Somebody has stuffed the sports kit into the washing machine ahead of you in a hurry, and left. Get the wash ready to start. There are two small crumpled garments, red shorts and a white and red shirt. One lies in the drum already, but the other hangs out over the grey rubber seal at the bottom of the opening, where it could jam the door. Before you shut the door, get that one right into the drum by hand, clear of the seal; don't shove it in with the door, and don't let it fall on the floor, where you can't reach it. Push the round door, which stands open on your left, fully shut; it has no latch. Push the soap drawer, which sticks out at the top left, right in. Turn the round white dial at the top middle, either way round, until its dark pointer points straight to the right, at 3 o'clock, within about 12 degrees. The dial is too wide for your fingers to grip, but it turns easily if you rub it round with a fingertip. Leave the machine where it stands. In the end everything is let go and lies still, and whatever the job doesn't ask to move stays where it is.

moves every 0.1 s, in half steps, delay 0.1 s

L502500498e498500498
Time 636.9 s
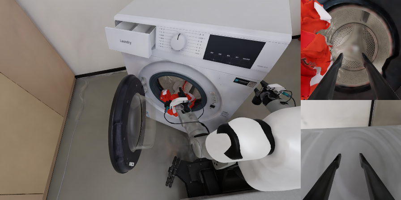C555 R629644374498511599498599489041e631624291 L524641362492506599502400506042e537624280

L506500496498498500500e493500491
L511504489496496500500e487500485
L521510482494496500500e482500477
L532520472488496497500e478500472
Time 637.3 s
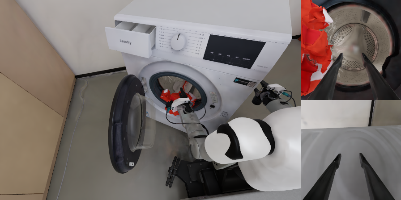C555 R629644374498511599498599489041e631624291 L526642360489508599501400509042e535624277

L539532459482498495500e476498468
L544542447476498494500e475496464
L545552437472498496500e475494466
L544554429470500496500e476494468
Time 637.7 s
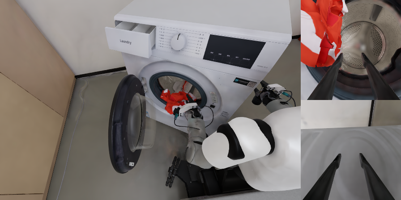C555 R629644374498511599498599489041e631624291 L536650350487525596496403525042e530623271

L538550429470500498500e480492470
L527538442476500498500e486494479
L515524463484502499500e491496487
L505510484494502500500e496498494
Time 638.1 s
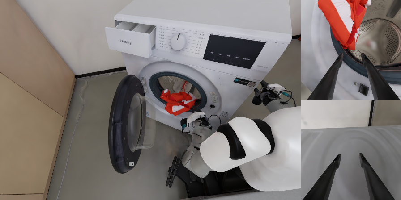C555 R629644374498511599498599489041e631624291 L542658338488541590494409541042e527622266

L500502496
hold
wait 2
L496504502500496498500e504502500
L483514509501490492500e512504503
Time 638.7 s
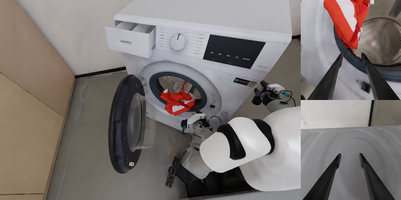C555 R629644374498511599498599489041e631624291 L541659337487542590493409541042e527622266

L467526511503482484500e520508506
L453534510506474478500e527508508
L450540502506470474500e531510508
L450542492506468476500e531508508
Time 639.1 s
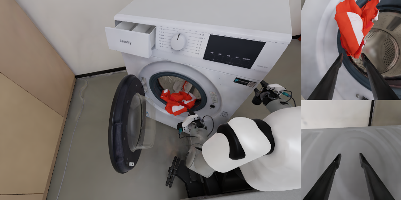C555 R629644374498511599498599489041e631624291 L532666339478541588473410535042e532623267

L457542485504470478500e529506508
L471534482503476482500e523504508
L485520487503484490500e516502505
L494508496500494498500e508502503
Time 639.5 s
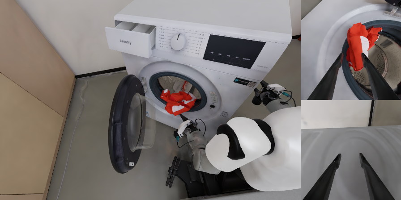C555 R629644374498511599498599489041e631624291 L525673335468542585456414526042e536625268

hold
hold
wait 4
L493506508501496492500
L485512513499494484500
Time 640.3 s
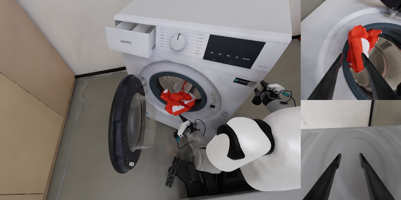C555 R629644374498511599498599489041e631624291 L525674336468543584454415526042e537625270

L481512517499492484500
L479512518501492484500
L482510519501494482500
L482510519499492482500
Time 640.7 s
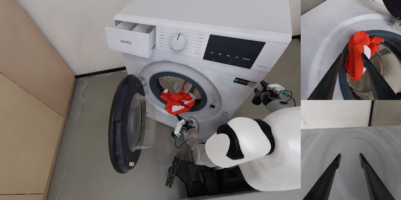C555 R629644374498511599498599489041e631624291 L521676339470547583442422523042e537624275

L480510521499492484500e511496535
L489506515499496490500e514498525
L491508513499492486500
L485510517499492482500
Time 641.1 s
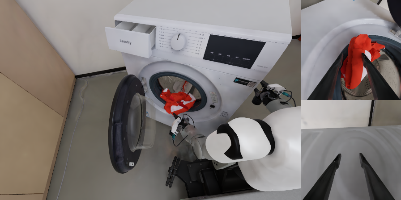C555 R629644374498511599498599489041e631624291 L518679342471552580432429521042e537623281

L487504515501494488500
L489500513
L489502515
L491494515
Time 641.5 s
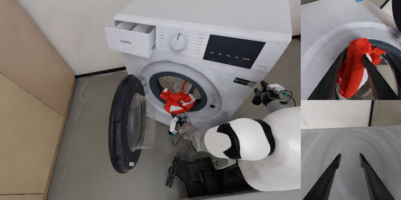C555 R629644374498511599498599489041e631624291 L516680345472554580428433520042e536622286

L495484514
L500482502503508508500
L500482496507512515500
L499480490509514519500e511512467
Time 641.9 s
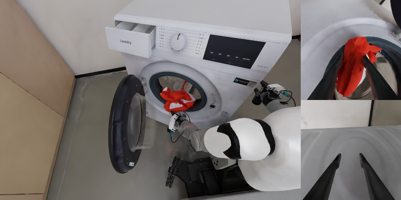C555 R629644374498511599498599489041e631624291 L515676347473549583433429520042e536622285

L499476490510518523500e509510465
L501478488510516521500
L503474490510518523500
L501484492507510515500
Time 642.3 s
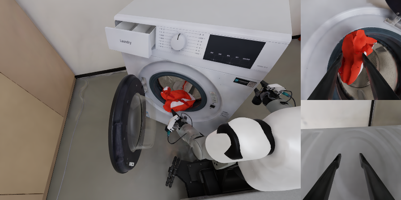C555 R629644374498511599498599489041e631624291 L516670345477538590449417522042e537624279

L502486494507510515500
L506476498510518523500
L506474500512520525500
L508474503512518525500
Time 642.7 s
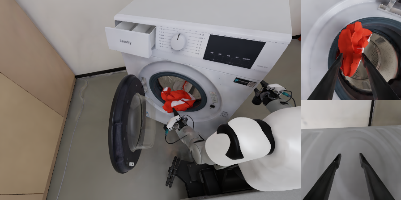C555 R629644374498511599498599489041e631624291 L517666345483528594464409521042e535624275

L506484500507510515500
L508488503507512515500
L511484509510518523500
L513484513512520525500
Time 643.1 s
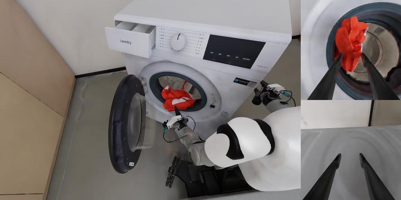C555 R629644374498511599498599489041e631624291 L519663346490520597479404517042e534624275

L515484515512518523500
L507490509505510512500
L500498502
L500500500
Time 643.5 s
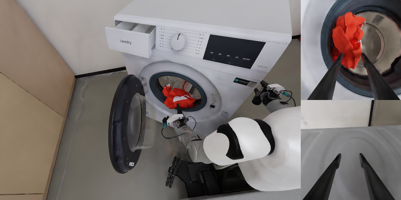C555 R629644374498511599498599489041e631624291 L521661348496515599490401514042e533623276

hold
hold
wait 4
L499498510498498498500
L500498520
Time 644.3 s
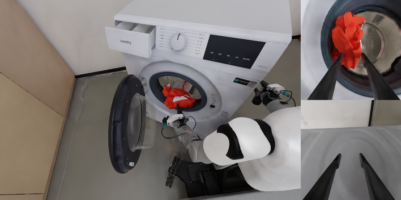C555 R629644374498511599498599489041e631624291 L521661349496516599490402515042e533623277

L502492524498500500500
L502488524496500502500
L501490514
L503492512
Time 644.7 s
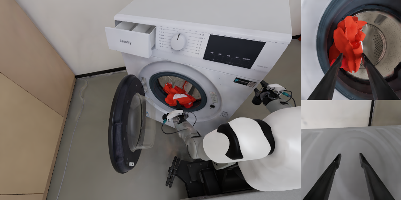C555 R629644374498511599498599489041e631624291 L521659353495517598490402517042e533623280

L505494514498500500500
L507492517496500500500
L503494508
L503496508498500498500
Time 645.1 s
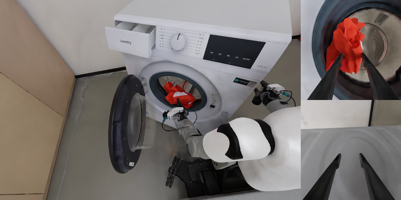C555 R629644374498511599498599489041e631624291 L522658355495519598491402519042e533623281

L505496512494500498500
L505494514496500498500
L505496510496500498500
L503498510494500498500
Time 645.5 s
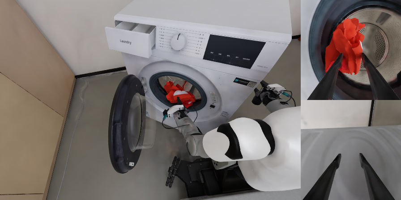C555 R629644374498511599498599489041e631624291 L522657358496524597489403523042e533622282

L505496510
L505496508498500498500
L505498508496500496500
L503498508
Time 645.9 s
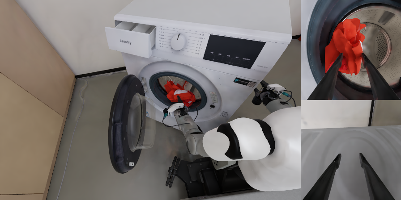C555 R629644374498511599498599489041e631624291 L523657359496527596488404526042e533622283

L503498508498498498500
L502500504
L504498504498500498500
L504498506496500498500
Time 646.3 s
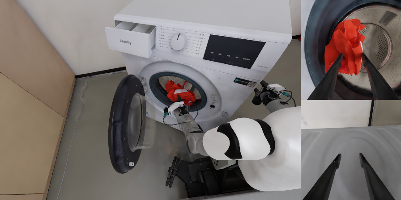C555 R629644374498511599498599489041e631624291 L523657360496528596487405528042e534622284

L503496508
L506496506496500498500
L506498506
L506498506496500498500
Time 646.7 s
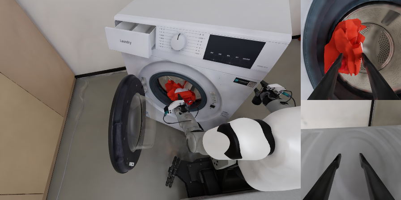C555 R629644374498511599498599489041e631624291 L524656362496531595486406530042e534622284

L504500506
L504498504
hold
hold
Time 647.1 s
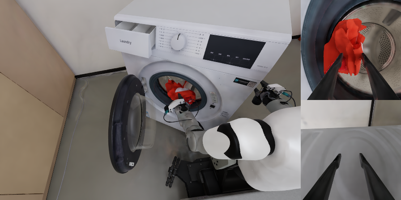C555 R629644374498511599498599489041e631624291 L524656362496532595485406531042e534622285

hold
hold
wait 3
L504502506498500500500e501498508
L514502521496504498500e504492524
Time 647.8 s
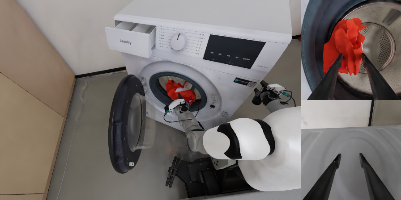C555 R629644374498511599498599489041e631624291 L525657363496533594485406532042e534621287

L527500538492508495500e507484545
L536496551490512497500e509474559
L542490557490514499500e513464569
L544482558488514499500e517456570
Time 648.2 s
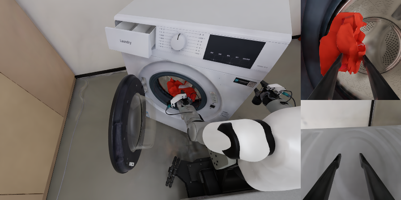C555 R629644374498511599498599489041e631624291 L532657372504540591486410540042e536616296

L540474551488514501500e517452564
L533472543492512503500e514454551
L522476530494508504500e511460541
L513480519498504504500e506476521
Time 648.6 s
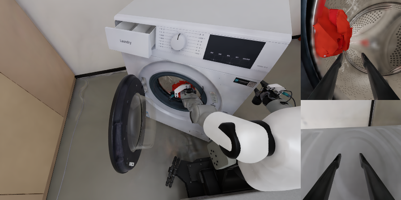C555 R629644374498511599498599489041e631624291 L539652380511547587491413548042e539608307

L504494506e501490508
hold
hold
hold
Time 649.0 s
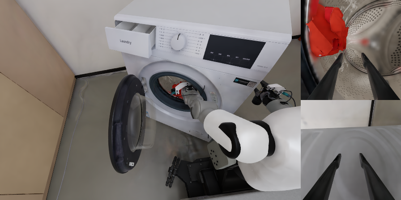C555 R629644374498511599498599489041e631624291 L539652381510548587492413549042e540606309

hold
Le498500500
L496498500502502500500e494506496
L488498495506502500500e489514487
L481500490508502501500e486524477
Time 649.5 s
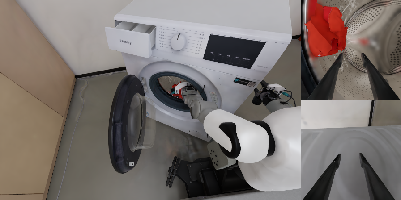C555 R629644374498511599498599489041e631624291 L539650381512545588492412546042e539608307

L475504484508502503500e484524475
L471498482512502505500e482528469
L466498475513502507500e479530460
L462494469515504509500e477530456
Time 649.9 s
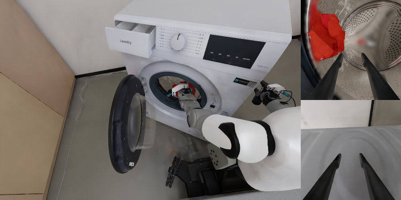C555 R629644374498511599498599489041e631624291 L533650378512537592496408538042e535613301

L461488465515506513500e476530450
L461484459515506517500e476526444
L464480453515506519500e477524440
L468478449514508521500e477520438
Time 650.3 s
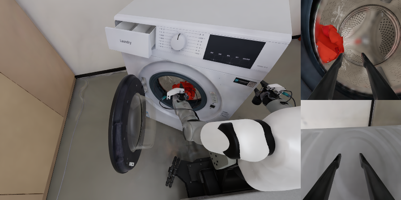C555 R629644374498511599498599489041e631624291 L525645370513527595510404526042e530618290

L472474446514510523500e477514438
L478470444512512525500e477510436
L488468445510512525500e479504440
L496468450510514525500e482500444
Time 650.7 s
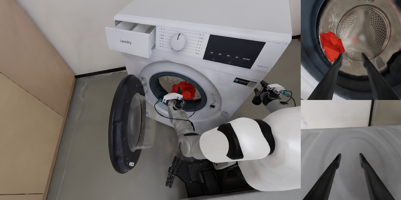C555 R629644374498511599498599489041e631624291 L521637359517519597529405514042e525621277

L500472452508514523500e484498449
L503474456506512521500e486494453
L509476461505512518500e487494461
L508480469503512514500e490494469
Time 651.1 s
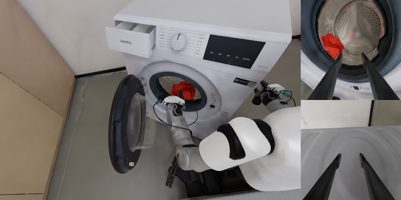C555 R629644374498511599498599489041e631624291 L522631350524517596545411504042e522620268

L508488477501508512500e494494477
L505494486502504506500e495496486
L500500494e498498494
hold
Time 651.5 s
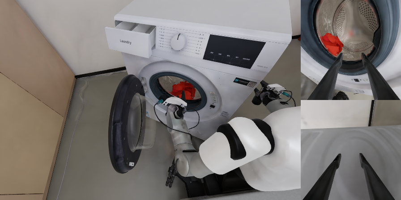C555 R629644374498511599498599489041e631624291 L523629347527517595549413501042e521619264

hold
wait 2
L496486504504504506500e492496505
L485444517514512521500e473486518
L470390530527520540500e449472536
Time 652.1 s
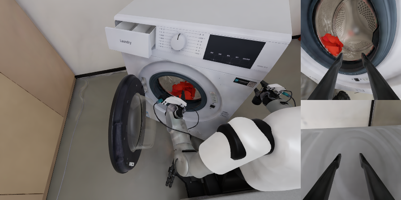C555 R629644374498511599498599489041e631624291 L522625349530515594555416496042e517617266

L463348531534526557500e434454547
L466322521537528569500e428436549
L474314504538524577500e430422543
L481322486536516577500e441416532
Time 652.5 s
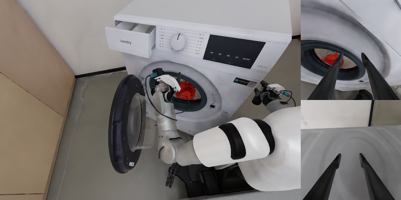C555 R629644374498511599498599489041e631624291 L515590352544510589583457465042e505606274

L488346473529508570500e454420519
L492382469522502556500e469434508
L496428478515498533500e484460503
L499472492507498513500e494484500
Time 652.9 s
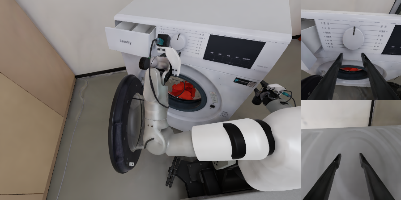C555 R629644374498511599498599489041e631624291 L513565347542513590591498458042e498593277

L500494498
hold
hold
hold
L497492510500500500460
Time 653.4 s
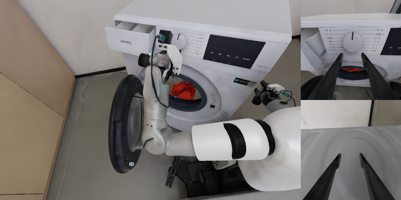C555 R629644374498511599498599489041e631624291 L513564347541513590591500459042e497591278

L494484520500498500460
L492480519502498500475
L492478519502498500495
L495484514
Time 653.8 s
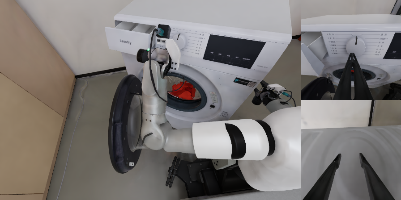C555 R629644374498511599498599489041e631624291 L512561351540513591591499459000e497588281

L495484514
L492484519
L494480522
L494480522
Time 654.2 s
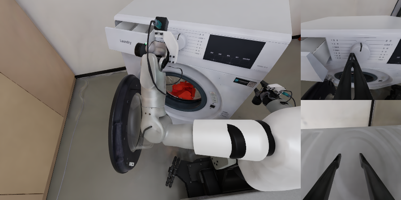C555 R629644374498511599498599489041e631624291 L511558355540513591592500460000e497586285

L497486514
L503494512
L509502519
L511506517
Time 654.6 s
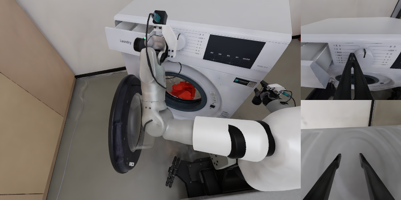C555 R629644374498511599498599489041e631624291 L511557358540513591592500460000e498585288

L511506513
L508506507
L506504500
L504504498
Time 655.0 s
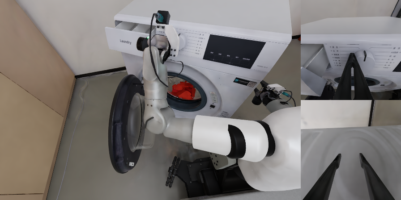C555 R629644374498511599498599489041e631624291 L513558360540513591591500459000e499586290

L502504496
L502506496
L504508498
L510504497
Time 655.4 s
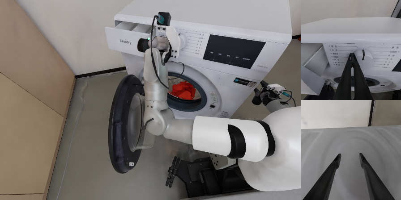C555 R629644374498511599498599489041e631624291 L513558359540511591592500460000e499586289

L514500495
L518500495
L520500496
L521502494
